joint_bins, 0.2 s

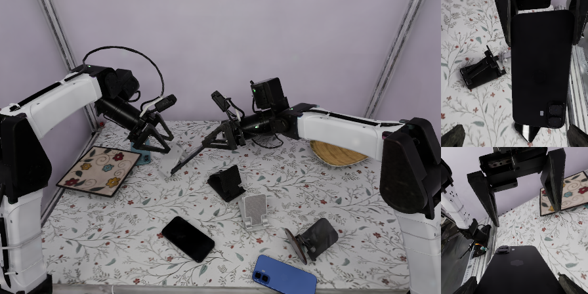R joints 38 122 104 -13 -57 6, 348 50 246, -14 95 -28, 86 -3 -51, 72. L joints -15 118 115 -80 52 54, 360 162 231, -14 -78 -61, -93 -10 34, 94. Camera -172 1 668, 76 3 -65, 3 -100 -1

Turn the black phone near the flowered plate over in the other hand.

128 128 126 131 127 127 84 128 128 128 128 128 127 255
